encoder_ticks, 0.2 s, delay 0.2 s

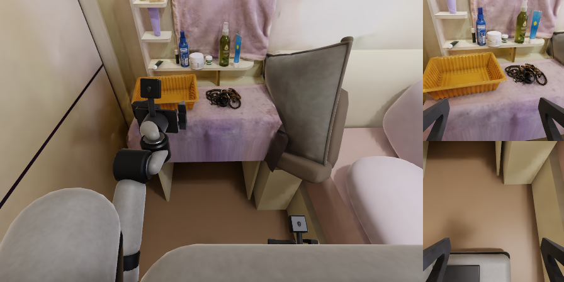R joints 59 33 -4 -143 14 32 17, 284 -162 -111, 67 -1 -74, -1 -100 0, 90. L joints 23 15 2 -148 11 39 -1, 548 186 205, 99 -11 -12, -11 -99 1, 89. Torso joints 560. Base. Camera 65 62 554, 70 0 -72, 0 -100 0
2722,2426,2002,427,2208,2411,2245,90,2307,2223,2074,361,2169,2489,2036,89,560,0,0,2048

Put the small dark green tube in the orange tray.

2722,2426,2003,427,2208,2411,2245,89,2307,2223,2074,361,2169,2489,2036,89,560,20,2,2047
